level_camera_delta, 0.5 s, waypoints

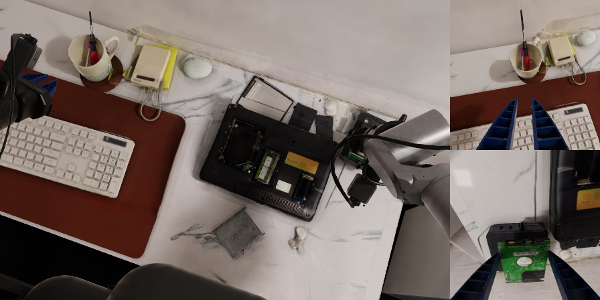R 299 1098 255, 5 99 16, -88 -3 47, 70. L -348 1008 375, 28 79 54, 89 0 -46, 19. Camera 1177, 0 97 23, 100 0 0

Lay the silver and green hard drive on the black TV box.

R521511511501502500459 L500500500500500500501
